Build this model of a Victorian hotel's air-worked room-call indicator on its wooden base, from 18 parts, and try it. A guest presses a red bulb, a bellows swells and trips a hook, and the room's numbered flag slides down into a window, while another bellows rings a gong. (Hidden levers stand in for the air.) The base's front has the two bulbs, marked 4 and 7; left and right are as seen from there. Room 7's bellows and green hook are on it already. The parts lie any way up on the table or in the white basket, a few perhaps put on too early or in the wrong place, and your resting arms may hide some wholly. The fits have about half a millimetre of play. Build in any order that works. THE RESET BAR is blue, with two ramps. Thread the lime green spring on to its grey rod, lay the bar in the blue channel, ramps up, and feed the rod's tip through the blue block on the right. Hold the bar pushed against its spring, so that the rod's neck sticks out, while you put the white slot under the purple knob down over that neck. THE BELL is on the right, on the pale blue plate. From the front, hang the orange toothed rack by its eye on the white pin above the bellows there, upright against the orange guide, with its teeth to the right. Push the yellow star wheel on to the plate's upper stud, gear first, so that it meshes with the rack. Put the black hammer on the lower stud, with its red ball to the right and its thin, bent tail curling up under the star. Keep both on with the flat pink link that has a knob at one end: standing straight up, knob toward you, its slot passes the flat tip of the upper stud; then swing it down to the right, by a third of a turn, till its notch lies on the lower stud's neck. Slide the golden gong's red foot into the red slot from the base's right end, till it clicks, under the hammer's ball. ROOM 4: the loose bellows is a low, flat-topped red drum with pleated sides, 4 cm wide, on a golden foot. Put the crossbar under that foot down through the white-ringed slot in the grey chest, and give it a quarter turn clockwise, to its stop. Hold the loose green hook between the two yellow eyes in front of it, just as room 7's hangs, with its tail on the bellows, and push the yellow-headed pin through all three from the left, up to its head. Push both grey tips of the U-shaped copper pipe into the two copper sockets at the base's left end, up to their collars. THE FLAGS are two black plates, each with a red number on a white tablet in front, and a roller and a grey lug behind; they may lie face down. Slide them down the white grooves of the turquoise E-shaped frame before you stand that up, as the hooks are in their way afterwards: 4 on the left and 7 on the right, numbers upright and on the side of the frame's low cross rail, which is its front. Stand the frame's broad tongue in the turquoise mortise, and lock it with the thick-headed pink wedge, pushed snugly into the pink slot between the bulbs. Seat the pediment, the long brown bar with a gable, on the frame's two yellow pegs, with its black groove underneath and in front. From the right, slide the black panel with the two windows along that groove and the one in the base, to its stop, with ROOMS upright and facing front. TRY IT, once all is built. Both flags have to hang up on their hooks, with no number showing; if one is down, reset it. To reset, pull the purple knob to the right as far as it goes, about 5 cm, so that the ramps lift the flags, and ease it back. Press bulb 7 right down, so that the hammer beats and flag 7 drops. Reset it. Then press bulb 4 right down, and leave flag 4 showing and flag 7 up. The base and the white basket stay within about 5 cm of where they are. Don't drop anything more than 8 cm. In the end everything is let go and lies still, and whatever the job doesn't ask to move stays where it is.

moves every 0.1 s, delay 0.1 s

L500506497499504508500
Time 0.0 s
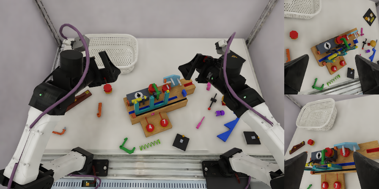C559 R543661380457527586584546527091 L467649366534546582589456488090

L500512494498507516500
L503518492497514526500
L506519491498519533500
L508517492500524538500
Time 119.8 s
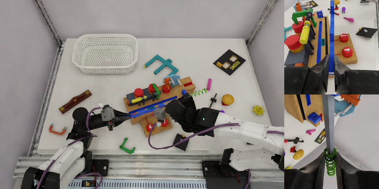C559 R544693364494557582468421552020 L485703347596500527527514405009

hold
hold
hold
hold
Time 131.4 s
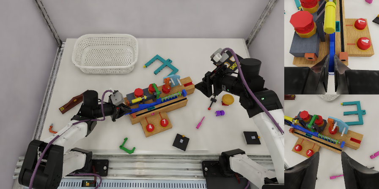C559 R552667367436542564573506568044 L485714360590526534535499407009

L501505500
L501507500
L501508501
L501507501
L500506500
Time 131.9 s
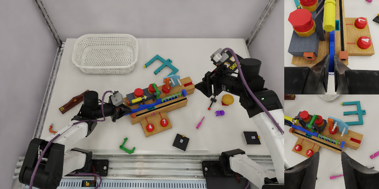C559 R552667367436542564573506568044 L485715360590526534535498406009

L500503500
L500503500
L500503500
L500503500
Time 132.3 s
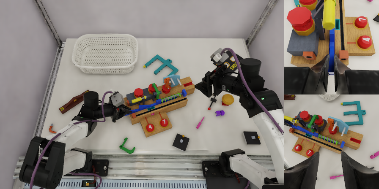C559 R552667367436542564573506568044 L485716360591526534535499406009

hold
hold
hold
hold
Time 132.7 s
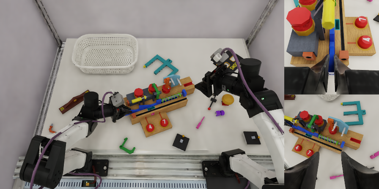C559 R552667367436542564573506568044 L485716360591525533535499406009

L503500500500500500506
L505499501
L506499502
L508498503
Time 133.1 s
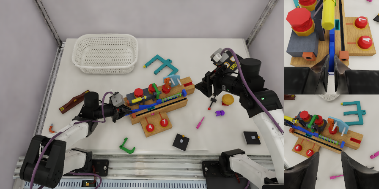C559 R552667367436542564573506568044 L486716360591525533534500406009

L509498504
L509498504
L509497505
L510497505
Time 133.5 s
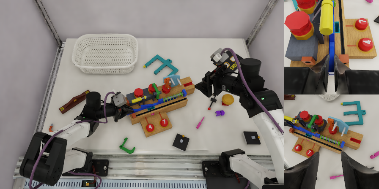C559 R552667367436542564573506568044 L488716361591524533534501406009

L509497505
L510497505
L511497506
L510496505
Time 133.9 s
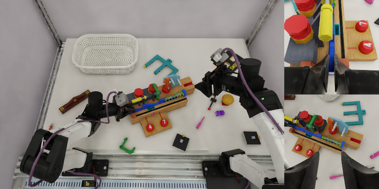C559 R552667367436542564573506568044 L490716362591524533534501406009

L510496506498499499500
L511496506
L511496506
L512495506
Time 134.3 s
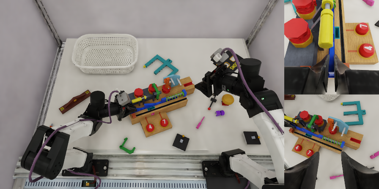C559 R552667367436542564573506568044 L492716362591524533534501406009

L512495506
L511495506
L509495505
L506495504
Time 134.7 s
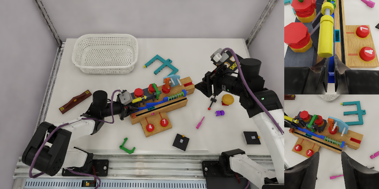C559 R552667367436542564573506568044 L494716363591524534535500406009

L505495503
L505495503
L504495503
L503495502
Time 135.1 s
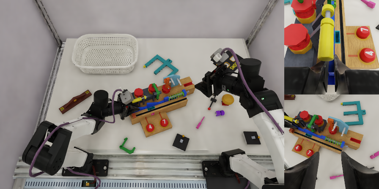C559 R552667367436542564573506568044 L495716364591525534535500406009

L502496502
L501496501
L501497501
L501497501
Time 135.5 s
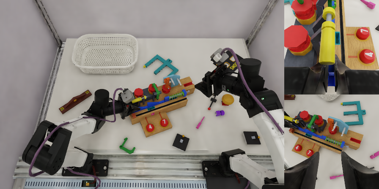C559 R552667367436542564573506568044 L495715364591525534535499406009

L501497501
L501497501
L501497501
L500497501
L500497501
L500497501
L500498501
L500498500
L500498501
L500498500
L500498500
L500498500
L500498500
L500498500
L500498500
R508511501500499492500
R516522502500497484500
R527539502500494473500
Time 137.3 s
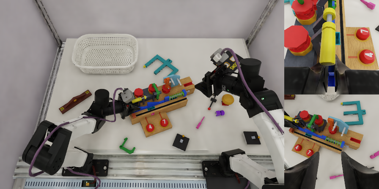C559 R553668366437544564572504569044 L495715364591525534535498406009

R536552504499491465500
R544563504496486459500
R550570502493481455500
R553570498490474455500
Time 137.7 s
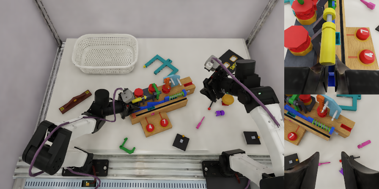C559 R563683368449564557564484575044 L495715364591525534535498406009

R555567493487469456500
R555558489485463461506
R554551486482459466506
R552544490482457473505
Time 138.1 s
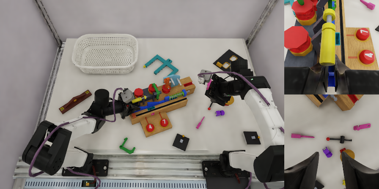C559 R578704367465588532533479592049 L495715364591525534535499406009

R549537496483455478500
R537537502487463486500
R527541503490472492500
R512538495492481496500
